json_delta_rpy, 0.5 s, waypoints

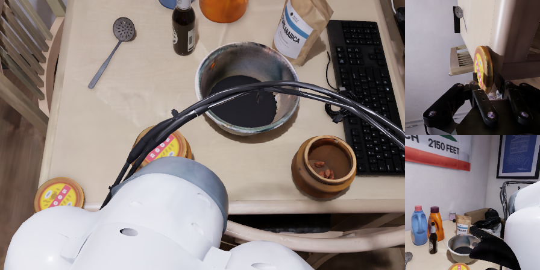R 268 489 16, 95 27 -17, -17 -3 -98, 37. Camera 100 213 853, 43 -1 -90, 8 -100 4

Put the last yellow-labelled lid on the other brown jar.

{"arm": {"position": {"x": 0.7, "y": 1.5, "z": -3.8}, "rotation": {"roll": -1.3, "pitch": 0.7, "yaw": 0.5}}}
